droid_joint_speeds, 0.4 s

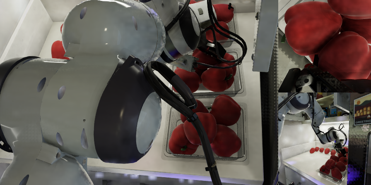R joints -13 17 -6 -119 -31 149 43, 604 -249 98, 17 -36 -92, 63 75 -18, 80. Camera -34 -200 848, 57 18 -80, 1 -98 -21

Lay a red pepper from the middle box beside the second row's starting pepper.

[-0.02, -0.06, 0.03, -0.02, 0.01, -0.05, -0.01, 0.55]
